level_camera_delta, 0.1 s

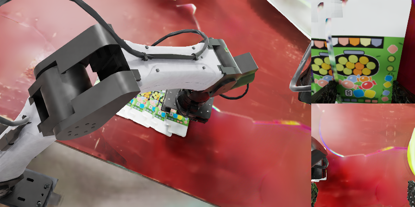R 334 394 184, 14 88 45, 96 -1 -28, 94. L 163 686 238, -4 100 1, 97 4 -25, 59. Camera 705, 14 93 35, 99 -15 0

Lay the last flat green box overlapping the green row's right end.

R500500500 L496495496502509504494
